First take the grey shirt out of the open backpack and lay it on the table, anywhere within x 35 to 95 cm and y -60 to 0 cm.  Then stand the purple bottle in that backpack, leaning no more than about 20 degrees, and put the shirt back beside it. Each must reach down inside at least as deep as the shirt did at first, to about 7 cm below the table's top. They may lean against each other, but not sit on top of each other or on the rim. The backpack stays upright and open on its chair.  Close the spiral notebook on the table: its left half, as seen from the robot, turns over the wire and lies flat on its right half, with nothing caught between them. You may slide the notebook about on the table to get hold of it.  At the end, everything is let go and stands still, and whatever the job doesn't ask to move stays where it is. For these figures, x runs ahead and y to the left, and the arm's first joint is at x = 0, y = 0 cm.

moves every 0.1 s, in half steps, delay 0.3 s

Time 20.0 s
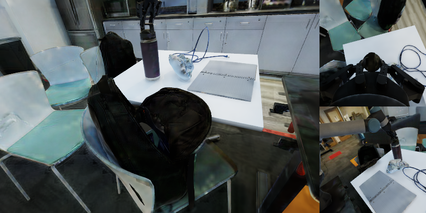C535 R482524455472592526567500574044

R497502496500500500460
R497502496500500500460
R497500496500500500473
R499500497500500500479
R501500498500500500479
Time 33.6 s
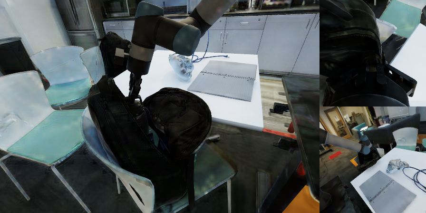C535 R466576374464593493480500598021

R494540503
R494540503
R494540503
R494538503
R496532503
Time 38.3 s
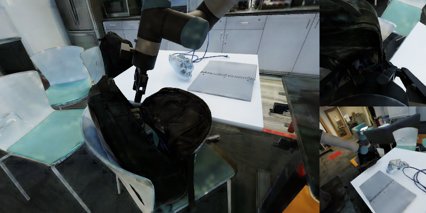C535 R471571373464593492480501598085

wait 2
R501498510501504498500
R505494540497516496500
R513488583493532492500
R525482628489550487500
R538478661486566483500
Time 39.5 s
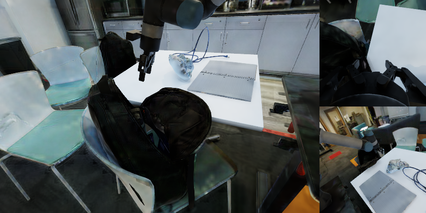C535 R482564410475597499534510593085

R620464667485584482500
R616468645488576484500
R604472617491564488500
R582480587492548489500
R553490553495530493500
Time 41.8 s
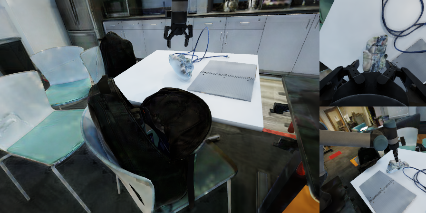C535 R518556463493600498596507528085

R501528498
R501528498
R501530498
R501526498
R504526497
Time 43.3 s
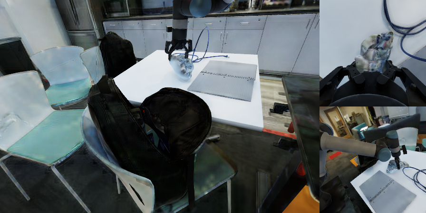C535 R519573463493600498596507528085

R502504497500500500460
R501502498500500500460
R500502496498500499460
R500502496498500499460
R500502496500500500460
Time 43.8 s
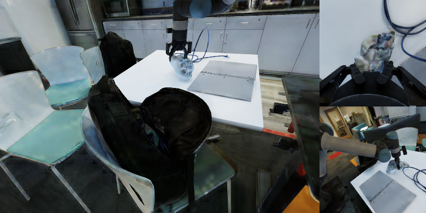C535 R519574464493600499596507528067

R499502497500500500460
hold
hold
hold
hold
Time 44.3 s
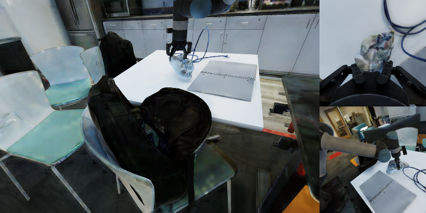C535 R519574463493600499596507528065

R499490497
R499478497
R499468497
R497462501
R496456503
R496454503
R496452503
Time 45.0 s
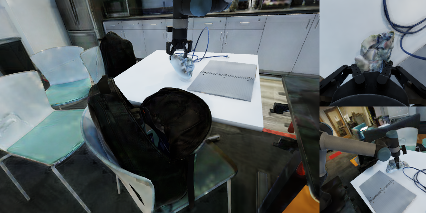C535 R519571463494600497596507528065

R496452503
R495452504
R495452504
R495452504
R495450504
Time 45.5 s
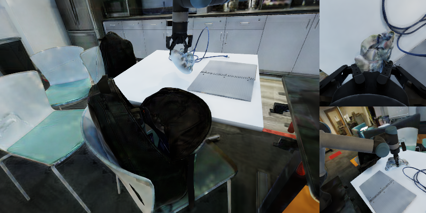C535 R519564463494600497596507528065

R495450504
R496450503
R496452503
R496458503
R495458504
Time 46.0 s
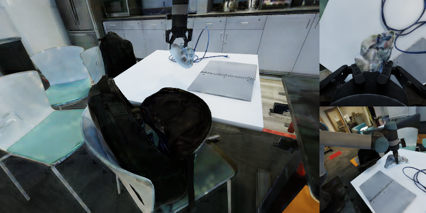C535 R519556463494600497596507528065

R496456503
R496450503
R496450503
R496450503
R496450503
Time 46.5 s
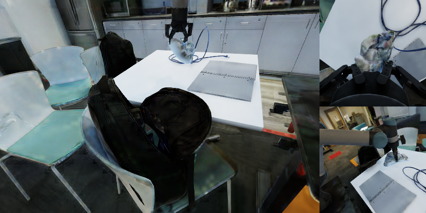C535 R519550463494600497596507528065

R496458503
R496468503
R496480503
R496482503
R496484503
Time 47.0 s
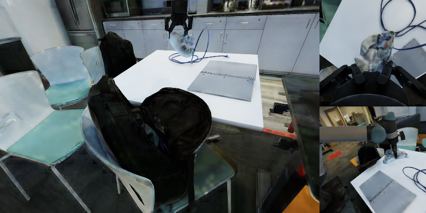C535 R519544463494600497596507528066

R497484501
R497484501
R497490501
R499494502
hold
hold
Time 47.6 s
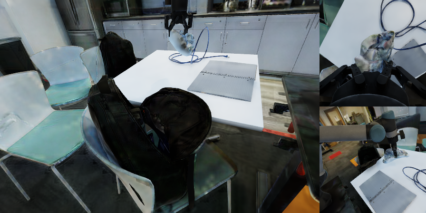C535 R519542463494600498596507528066

hold
hold
R482500474499498502490
R436502405501494507490
R384506305498486515490
R356508212496480520490
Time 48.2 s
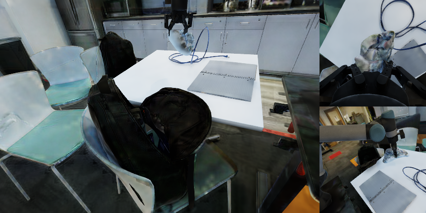C535 R518541462493600498596507528066

R406506290494486515490
R422508262494484515490
R439510223490480517490
R451510255492482514490
R481506283490484513490
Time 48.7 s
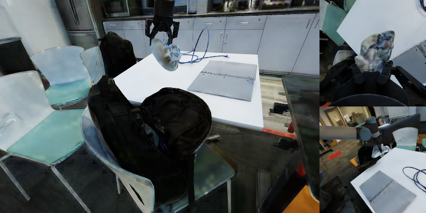C535 R496542418482598494591519538065

R499510305492486510490
R504510301490486510490
R506506412495494504490
R503504479
R503504499
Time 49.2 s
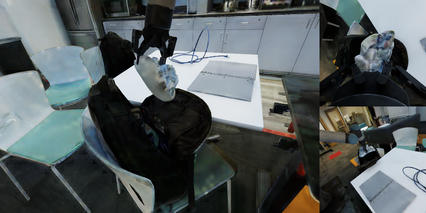C535 R489544361472595484582532548065

R503504499
R503504499
R503504499
R501504498
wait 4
R497514498
R493524496
R490532494
R490532492
R490534492
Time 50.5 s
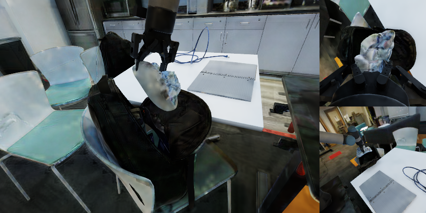C535 R489545358472594483581533549065

R490534492
R490534492
R492528493
R492528493
R492530493
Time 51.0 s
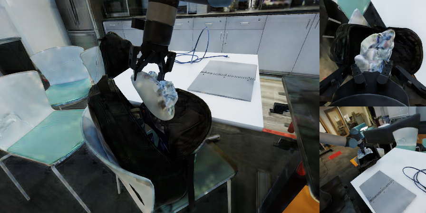C535 R486552357472594483581533549065

R490534492
R490534492
R490534492
R490534492
R490534492
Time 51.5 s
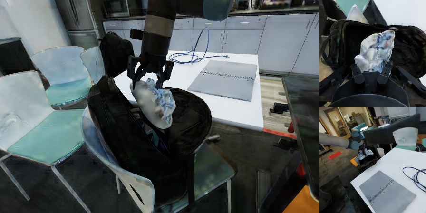C535 R484559356472594483581533549065

R492528493
R491528495
R490528494
R488532493
R488532493
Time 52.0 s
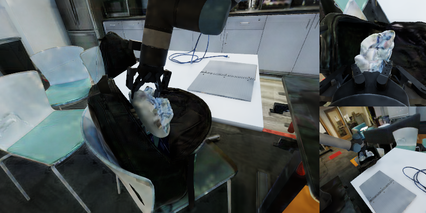C535 R482565354472594483581533549065

R488532493
R488530493
R488530493
R489524496
R489524496502500497490
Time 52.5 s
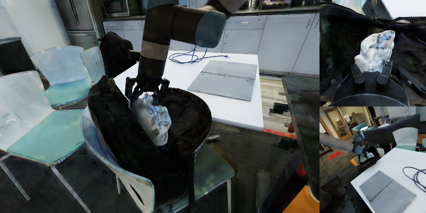C535 R480572353472595483581533549065

R488526493503500495490
R487530490507500492490
R488530489506500494490
R491530491507500488490
R494532490508500486490
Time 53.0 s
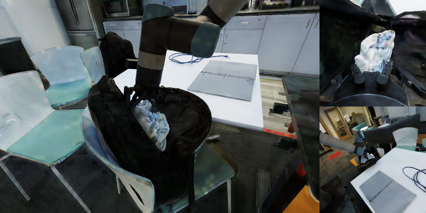C535 R478579351475596485582529549065

R494530490510500483490
R497530489511500484490
R500530488510500483490
R500524491506500490490
R500518496504500493490
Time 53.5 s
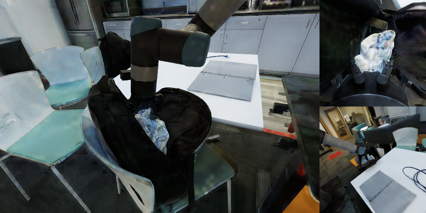C535 R477585349486599491585517551065

R499516497
R499516497503500495490
R499514497
R498508499
R498506499
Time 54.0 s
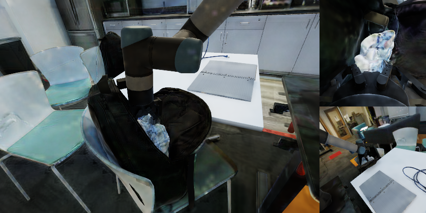C535 R478590347492600495585510551066

R498504499500500500519
R500504500500500500519
R500502500500500500519
R500502500500500500515
hold
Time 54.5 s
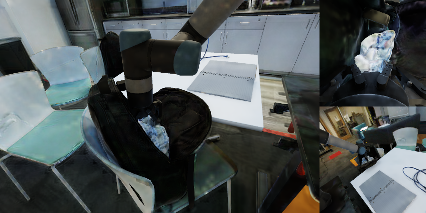C535 R478590347492600496585509551070

hold
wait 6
R498488499497500505500
R498476499495500509500
R498466499492500514500
R499474502495500509500
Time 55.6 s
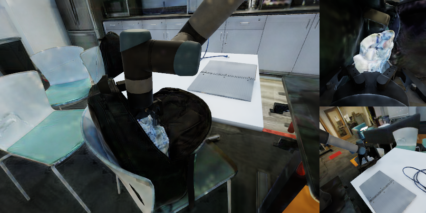C535 R478591347492600495585509551085

R497472501491500516500
R497468501487502523500
R497468501487502523500
R500466504487500523500
R502464505486500524500
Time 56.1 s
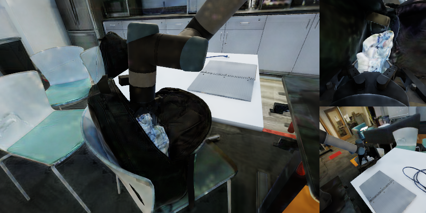C535 R477585346481597488584522550085

R503468504488500521500
R504472505492500514500
R508470507495500509500
R513462510493500512500
R510468508497500510500
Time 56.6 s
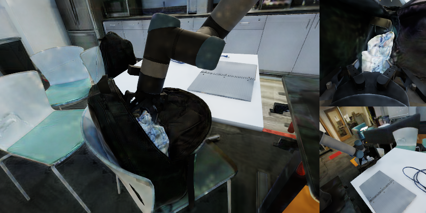C535 R477580347467592480579539547085

R511470509500500504485
R513470510503500499485
R518466512502500497486
R518466512
R518466512502500497500
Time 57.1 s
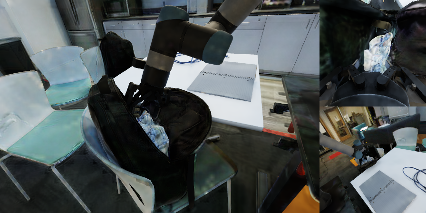C535 R480574348462590478577544546071

R518466512
R518468512504500497500
R515472511
R509482505
R503490502
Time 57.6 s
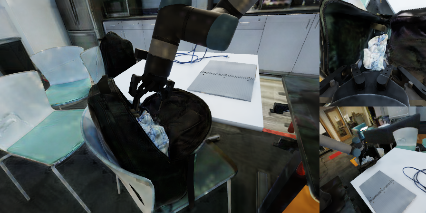C535 R484568350465591478578541547070

R502494501
R502494501
R502496501
hold
hold
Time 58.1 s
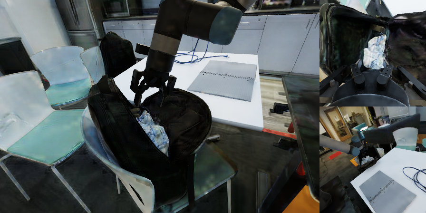C535 R485566351465591479578541547070

hold
R509498512501498498500
R533492544506496497500
R567484581511490492500
R602476612517484491500
R629472622516478488500
R646472620514476487500
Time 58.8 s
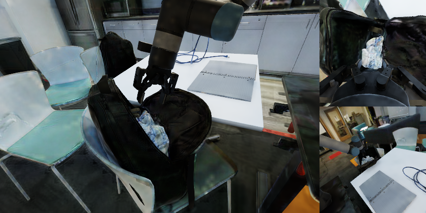C535 R490565358467593482578537550070

R650474604512476486500
R639478584510478487500
R616482560506482490500
R575490535502488492500
R533496514502494497500
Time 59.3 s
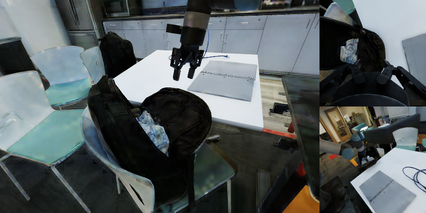C535 R522559383480597487570524567070

R507500504
hold
hold
hold
R508508511
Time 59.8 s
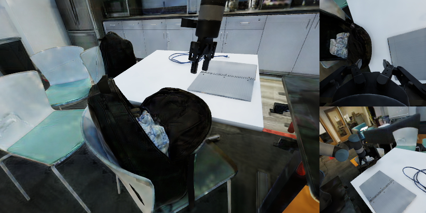C535 R531557387484598487567521571070

R530526540505494498500
R564552579510488494500
R599574610514482492500
R628588624516480488500
R648592621514478487500
R652590605511476484500
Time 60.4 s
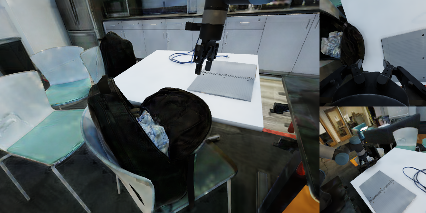C535 R541564399487599492563515576070

R644578583509478484500
R619562557505482487500
R578540532502490492500
R534520512
R509508500
